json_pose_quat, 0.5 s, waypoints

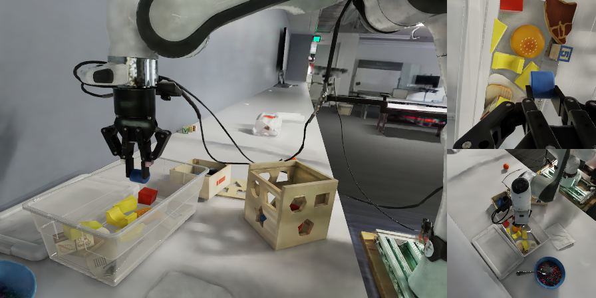R 655 145 141, -3 1 -100, -100 -8 3, 29. Camera 365 607 357, 23 -93 -29, -96 -26 8
{"arm": {"position": [0.655, 0.145, 0.141], "rotation": [0.008, 0.736, -0.677, -0.015], "gripper": 0.029}}

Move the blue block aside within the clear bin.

{"arm": {"position": [0.660, 0.209, 0.163], "rotation": [0.004, 0.697, -0.717, -0.004], "gripper": 0.001}}
